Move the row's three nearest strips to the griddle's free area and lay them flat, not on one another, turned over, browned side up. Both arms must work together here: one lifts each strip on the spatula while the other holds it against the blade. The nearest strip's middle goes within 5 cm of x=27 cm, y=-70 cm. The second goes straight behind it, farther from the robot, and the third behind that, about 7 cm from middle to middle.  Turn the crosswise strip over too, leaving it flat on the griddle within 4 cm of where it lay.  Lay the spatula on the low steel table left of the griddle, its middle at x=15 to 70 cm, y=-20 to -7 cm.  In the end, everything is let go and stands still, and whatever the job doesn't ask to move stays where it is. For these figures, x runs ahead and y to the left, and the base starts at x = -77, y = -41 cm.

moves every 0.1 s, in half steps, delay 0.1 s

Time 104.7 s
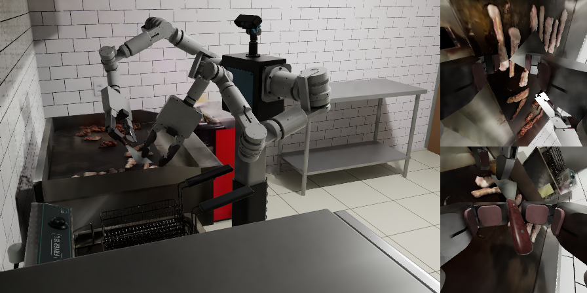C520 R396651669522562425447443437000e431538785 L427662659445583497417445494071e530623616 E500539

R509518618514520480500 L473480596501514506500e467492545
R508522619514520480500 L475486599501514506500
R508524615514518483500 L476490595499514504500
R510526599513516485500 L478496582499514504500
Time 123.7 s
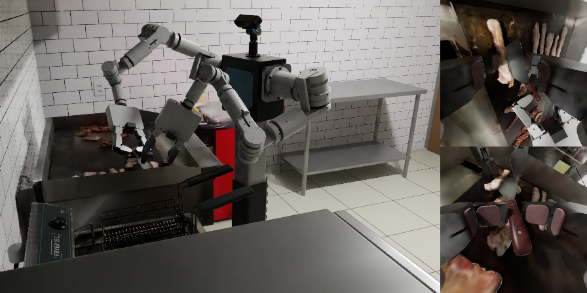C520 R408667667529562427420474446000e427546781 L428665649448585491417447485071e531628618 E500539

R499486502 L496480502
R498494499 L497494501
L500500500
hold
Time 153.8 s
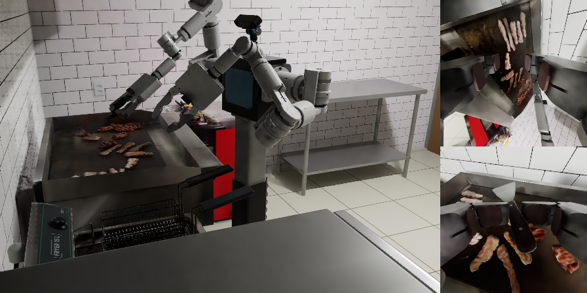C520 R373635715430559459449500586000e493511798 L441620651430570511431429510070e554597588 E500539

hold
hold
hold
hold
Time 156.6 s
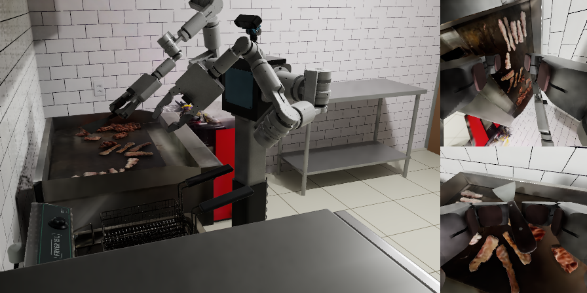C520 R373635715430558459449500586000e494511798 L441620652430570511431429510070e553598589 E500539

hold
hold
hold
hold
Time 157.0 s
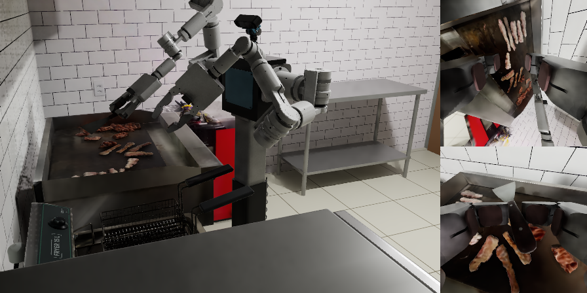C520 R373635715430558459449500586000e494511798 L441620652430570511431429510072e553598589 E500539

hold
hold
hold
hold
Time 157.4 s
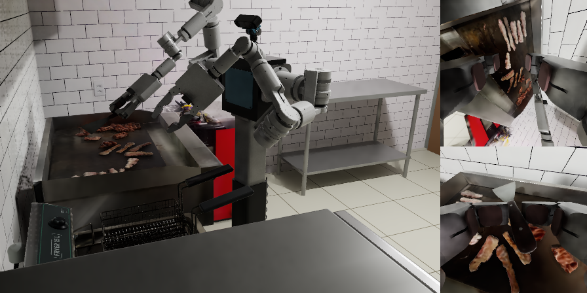C520 R373635715430558459449500586000e494511798 L441620652430570511431429510072e553598589 E500539

hold
hold
hold
hold
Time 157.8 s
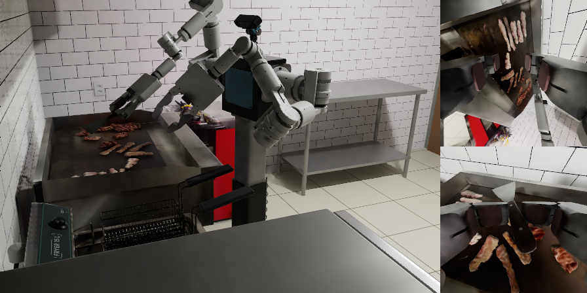C520 R373635715430558459449500586000e494511798 L441620652430570511431429510070e553598589 E500539

hold
hold
hold
hold
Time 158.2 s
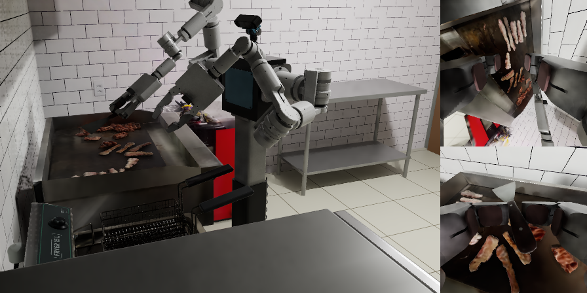C520 R373635715430558459449500586000e494511798 L441620652430570511431429510070e553598589 E500539

hold
hold
hold
hold
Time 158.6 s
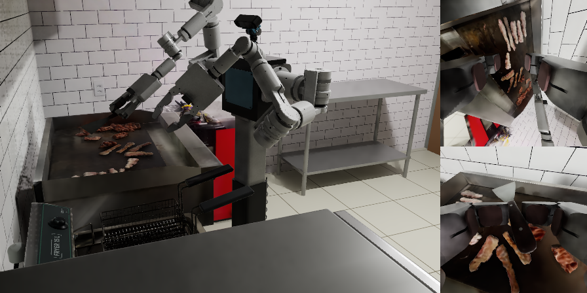C520 R373635715430558459449500586000e494511798 L441620652430570511431429510073e553598589 E500539

hold
hold
hold
hold
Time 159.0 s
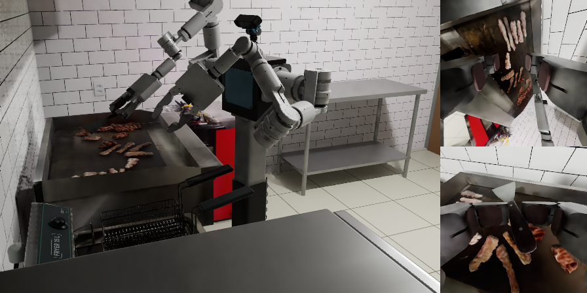C520 R373635715430558459449500586000e494511798 L441620652430570511431429510072e553598589 E500539

hold
hold
hold
hold
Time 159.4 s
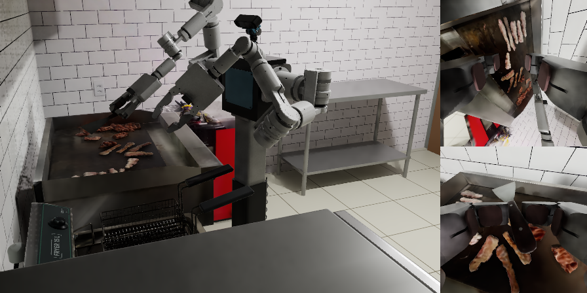C520 R373635715430558459449500586000e494511798 L441620652430570511431429510070e553598589 E500539

hold
hold
hold
hold
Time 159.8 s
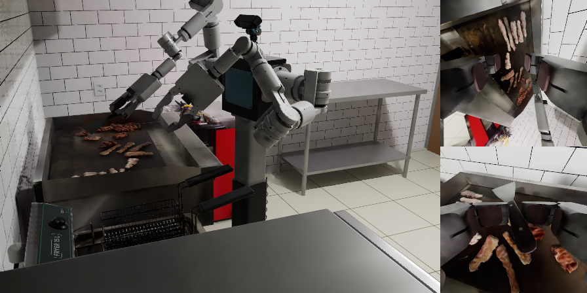C520 R373635715430558459449500586000e494511798 L441620652430570511431429510069e553598589 E500539

hold
hold
hold
hold
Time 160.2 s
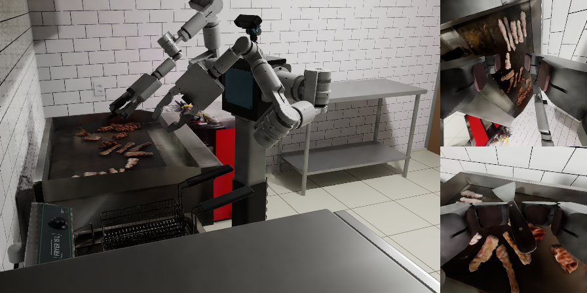C520 R373635715430558459449500586000e494511798 L441620652430570511431429510071e553598589 E500539

hold
hold
hold
hold
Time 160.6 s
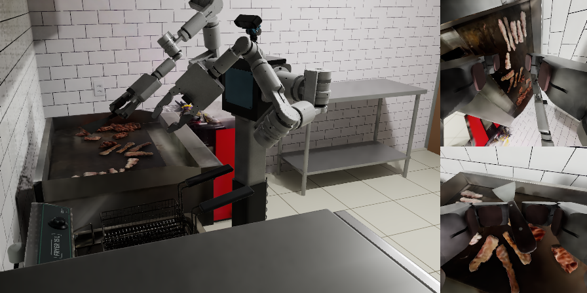C520 R373635715430558459449500586000e494511798 L441620652430570511431429510072e553598589 E500539

hold
hold
hold
hold
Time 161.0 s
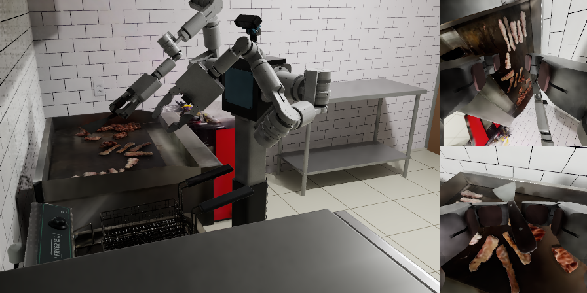C520 R373635715430558459449500586000e494511798 L441620652430570511431429510070e553598589 E500539

hold
hold
hold
hold
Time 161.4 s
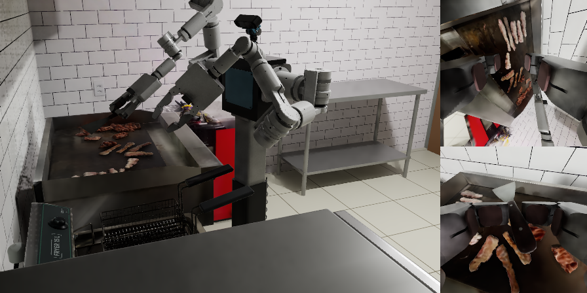C520 R373635715430558459449500586000e494511798 L441620652430570511431429510069e553598589 E500539

hold
hold
hold
hold
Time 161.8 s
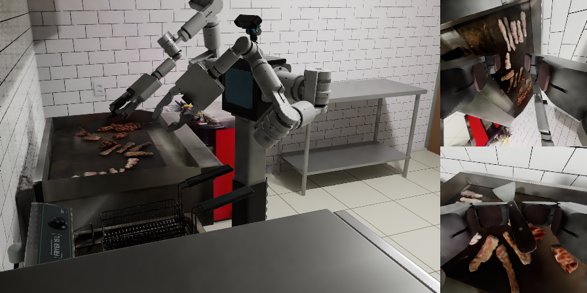C520 R373635715430558459449500586000e494511798 L441620652430570511431429510071e553598589 E500539

hold
hold
hold
hold
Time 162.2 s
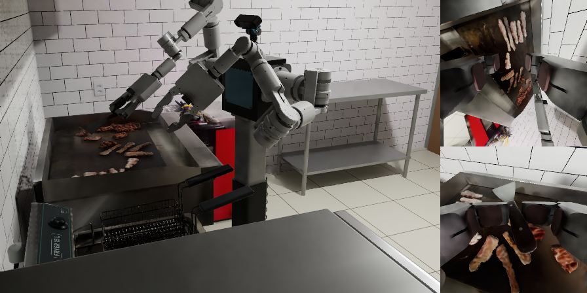C520 R373635715430558459449500586000e494511798 L441620652430570511431429510071e553598589 E500539

hold
hold
hold
B498505502
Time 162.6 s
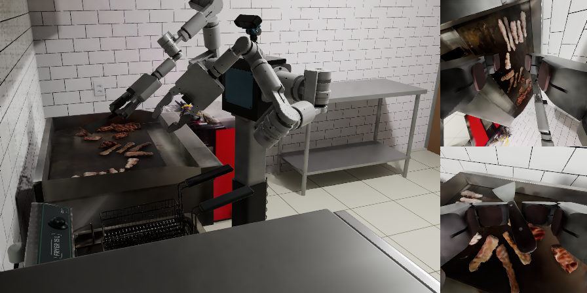C520 R373635715430558459449500586000e494511797 L441620652430570511431429510070e554598589 E500539

B496509505
B494514506
B493517507
B492518509
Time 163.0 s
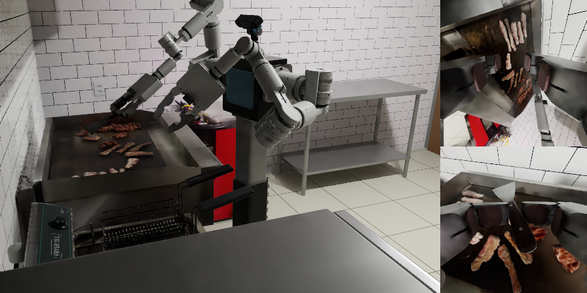C520 R375635713430558459449500586000e495511796 L443620650430570511431429510070e556598588 E500539

B492519509
B492519509
B492519510
B492519510
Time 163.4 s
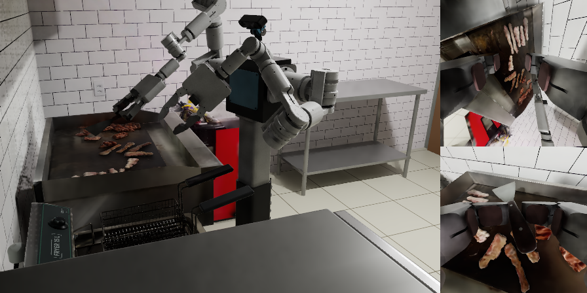C520 R380635708431558458448500585000e499511793 L449620646429570510430429509072e562598585 E500539

B492519510
B492519510
B492519510
B491518509
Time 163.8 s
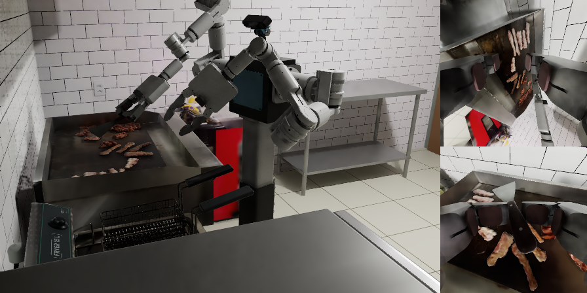C520 R385635703432558456446500584000e502511789 L455620642429570509430429508071e569598583 E500539

B491518509
B491518510
B492519509
B492519510
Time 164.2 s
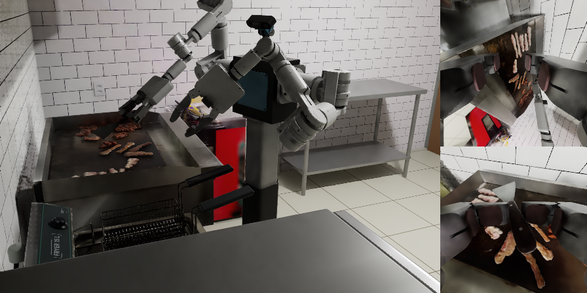C520 R390635698432558455445500584000e506511786 L461620638429570508430429507070e576598581 E500539

B492519510
B492519510
B492519510
B492519509
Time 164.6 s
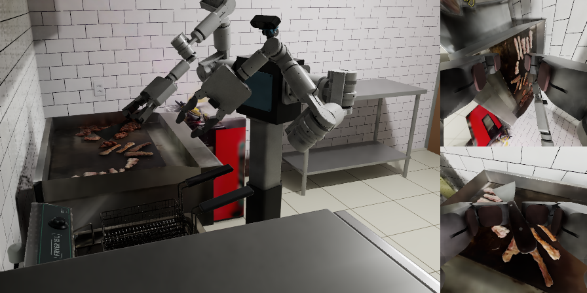C520 R395635693433558454444500583000e510511783 L467620634429570507430429506069e583598578 E500539

B492519509
B492519510
B492519510
B492518510
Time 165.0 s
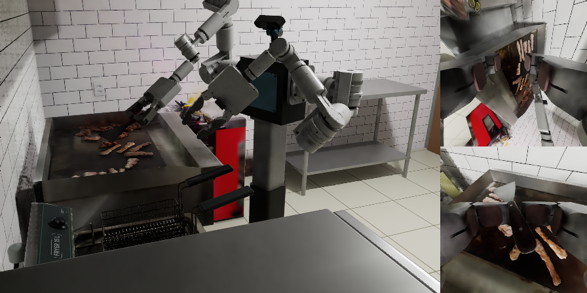C520 R400635687434558453442500582000e513511780 L473620630429570506430429505070e590598576 E500539

B492518510
B492518509
L500500500500500500505 B492519509
B492519509
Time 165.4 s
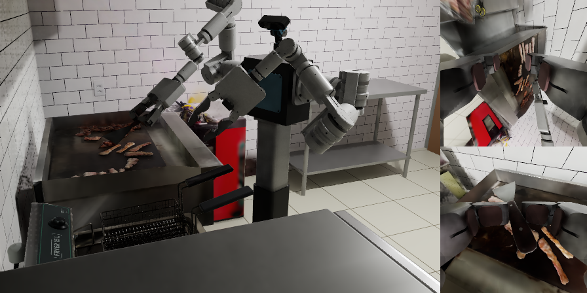C520 R405635683434558452441500581000e517511777 L479620626429570504430429503072e597598574 E500539

B492519510
B492519510
B492519510
B492519510
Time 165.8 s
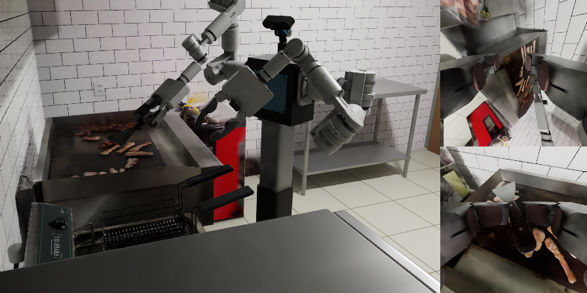C520 R411635678435558451440500580000e521511773 L486620622429570503430429502071e604598573 E500539

B492519510
B492519510
B492518509
B492518509
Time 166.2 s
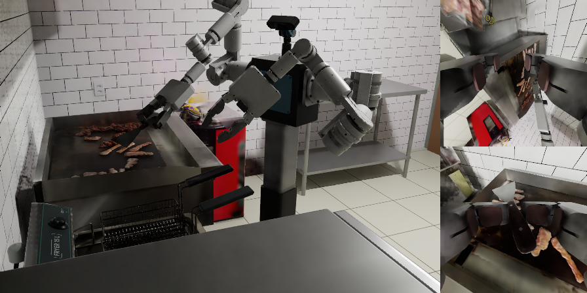C520 R416635673436558450439500579000e525511770 L492620619429570502430429501070e611598571 E500539

B492518510
B492519510
B492519510
B492519510
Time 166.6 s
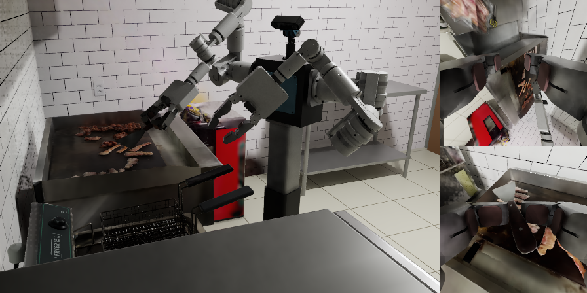C520 R422635668437558449437500578000e529511768 L498620615429570501430429500069e618598569 E500539

B492519510
B492519510
B492519509
B492519509
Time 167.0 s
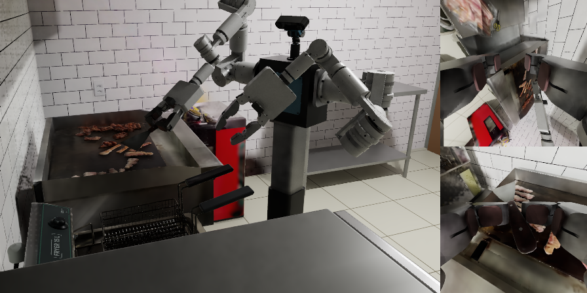C520 R427635664438558448436500577000e533511765 L505620612429570500430429499070e626598568 E500539

B492519509
B492519510
B492519510
B492519510
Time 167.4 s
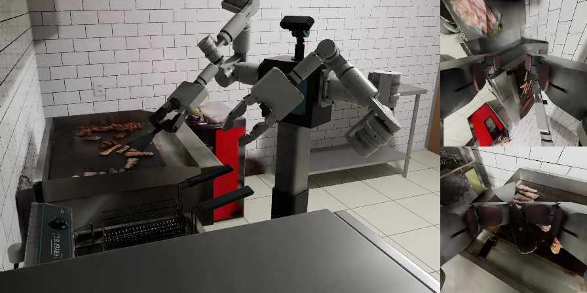C520 R433635659438558447435500576000e537511762 L511620609429570499430429498072e633598567 E500539

B492519510
B492519510
B492519510
B492519509
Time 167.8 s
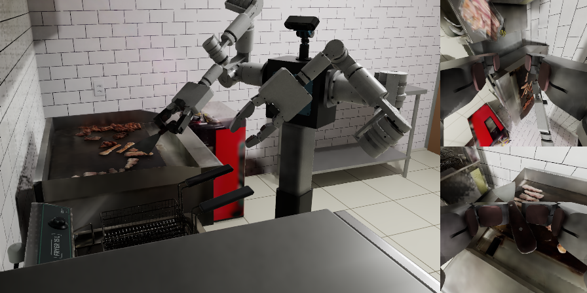C520 R439635655439558446434500575000e541511759 L518620605429570498430429497070e640598565 E500539

B492519510
B492518510
B492518510
B492518510
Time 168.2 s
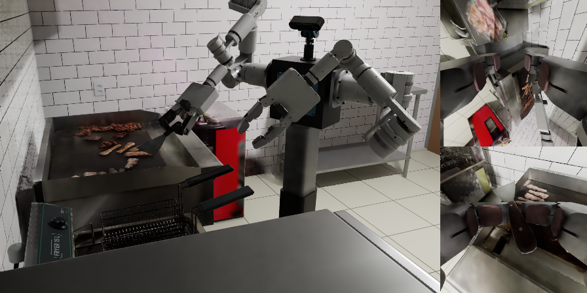C520 R445635650440558445432500574000e546511756 L526620602429570496430429495069e648598564 E500539

B492519509
B492519509
B492519509
L500500500500500500505 B492519510
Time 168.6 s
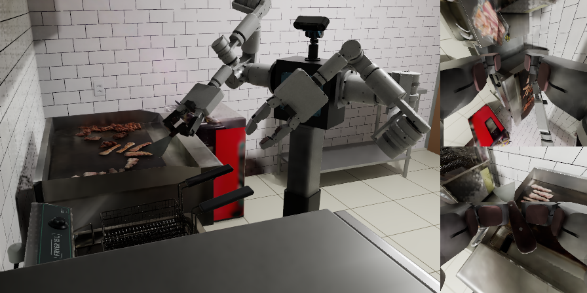C520 R451635646441558444431500573000e549511754 L531620600429570495430429495070e655598563 E500539

B492519510
B492519510
L500500500500500500505 B492519510
B492519510
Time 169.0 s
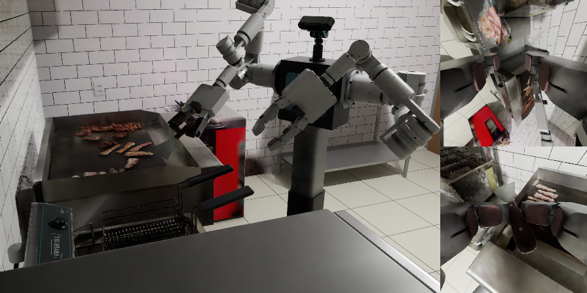C520 R457635642442558443430500572000e554511751 L538620597429570494430429493072e662598563 E500539

B492519510
B492519509
B492519509
B492519510
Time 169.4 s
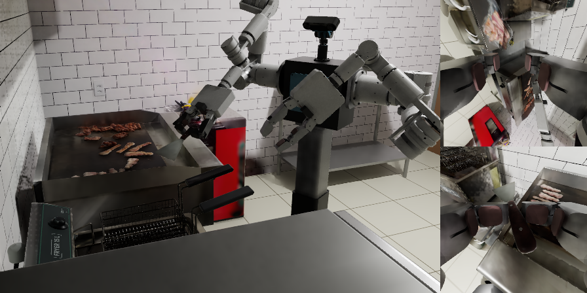C520 R463635638443558442429500570000e558511749 L545620594429570493430429492070e669598562 E500539

B492519510
B492519510
B492519510
B492519509
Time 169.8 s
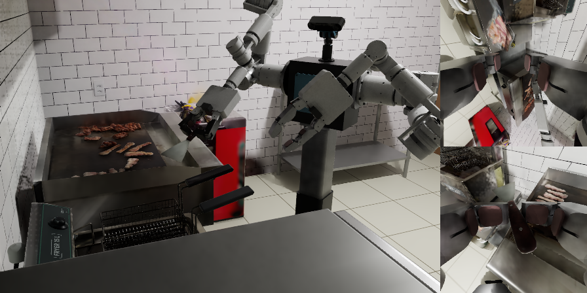C520 R469635634444558441428500569000e562511746 L552620591429570492430429491069e677598561 E500539

B492519509
B492519510
B493519510
B493519510
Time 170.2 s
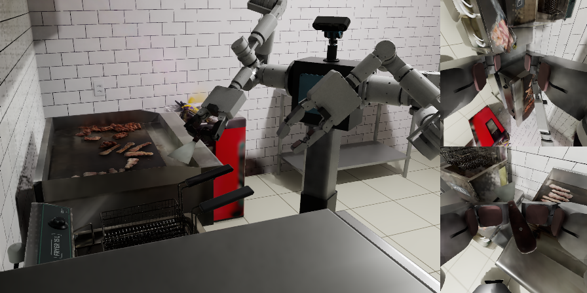C520 R475635630445558441427500568000e567511744 L559620589429570491431429490070e684598561 E500539

B493519510
B492519509
L500500500500500500505 B492519509
B492519510
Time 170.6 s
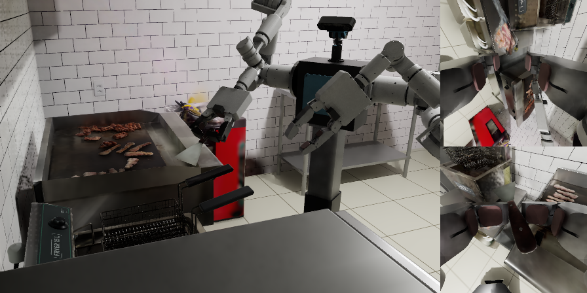C520 R481635626446558440426500567000e571511741 L565620586429570490431429489072e691598560 E500539

B492519510
B492519510
B492519510
B492519510
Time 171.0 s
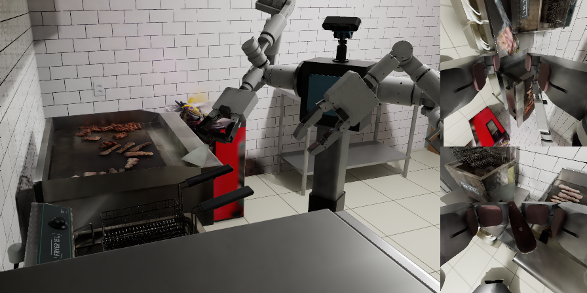C520 R488635622447558439425500566000e576511739 L573620584430570488431429488069e700598560 E500539

B492519510
B492519509
B492519509
B495514507
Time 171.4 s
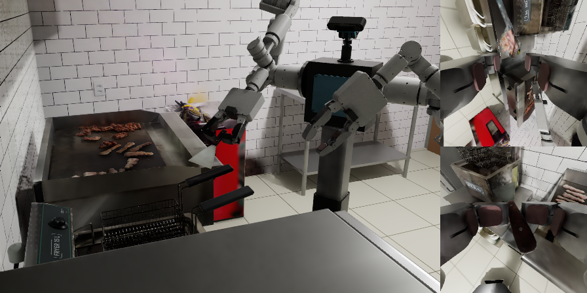C520 R494635619448558438424500565000e580511737 L580620582430570487431429487070e706598560 E500539

B496509505
B498505503
hold
hold
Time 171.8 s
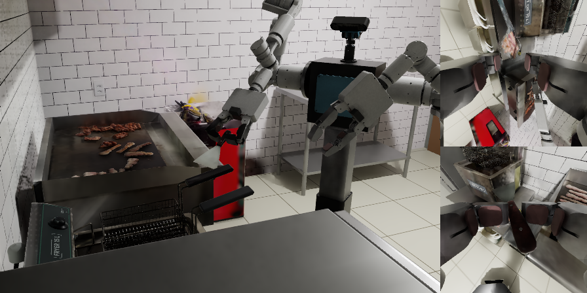C520 R497635618448558438423500564000e583511736 L583620581430570487431429486069e710598560 E500539

hold
hold
hold
hold
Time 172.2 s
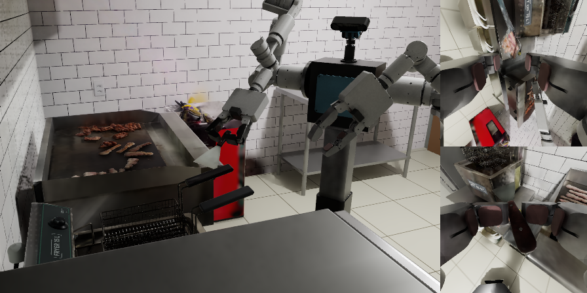C520 R498635617448558437423500564000e583511736 L583620581430570487431429486072e710598560 E500539

hold
hold
hold
hold
